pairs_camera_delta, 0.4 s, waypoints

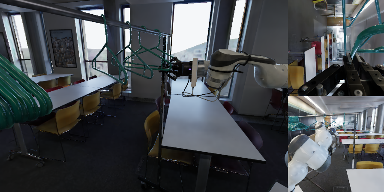R 86 -142 762, -100 0 8, -3 -96 -28, 9. Camera 749, 1 -95 -30

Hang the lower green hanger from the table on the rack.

position x=+10 y=+0 z=-1 rotation rx=+0.0 ry=+0.2 rz=+0.1 grip=+21
